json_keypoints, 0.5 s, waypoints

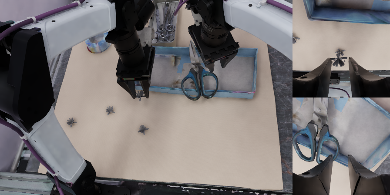R 359 55 86, 25 18 -95, 51 -86 -3, 29. L 266 230 78, -4 1 -100, 10 -100 -1, 28. Camera -82 -29 703, 45 32 -84, 24 -94 -23
{"right": {"points": [328.7, 33.5, 200.1, 346.3, 75.8, 86.5, 371.2, 34.0, 85.3]}, "left": {"points": [269.9, 229.2, 197.5, 267.9, 206.4, 77.3, 263.3, 253.8, 77.8]}}

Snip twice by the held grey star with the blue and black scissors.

{"right": {"points": [323.0, 35.8, 194.1, 337.0, 74.8, 79.0, 361.7, 33.9, 78.1]}, "left": {"points": [268.3, 230.8, 200.3, 269.3, 208.6, 80.2, 264.3, 254.4, 80.5]}}
